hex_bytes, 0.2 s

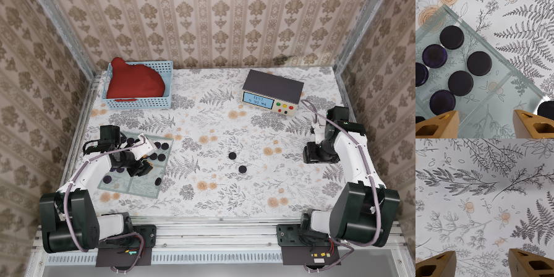R 343 846 391, 1 99 15, 100 -1 0, 41. L -256 881 409, 43 84 32, 56 3 -82, 44. Camera 944, -3 87 49, 100 4 0

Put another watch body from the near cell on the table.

80080080080080080090F77E8C98045B8824B14877
